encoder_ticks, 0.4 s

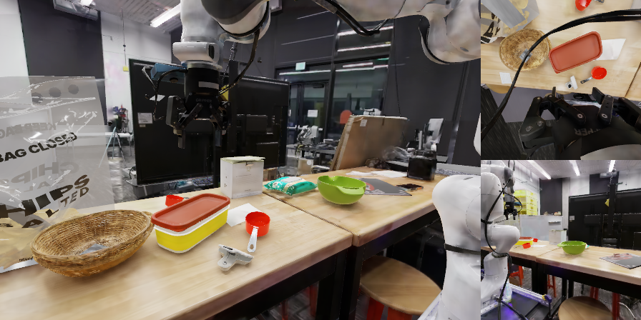R joints 44 -1 -4 -97 -1 97 -143, 431 361 262, 1 1 -100, 5 -100 -1, 88. Camera -25 579 323, 80 -58 -18, -58 -81 3
2547,2034,2004,943,2041,3154,417,88

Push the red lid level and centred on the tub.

2542,2062,2004,974,2040,3141,400,88
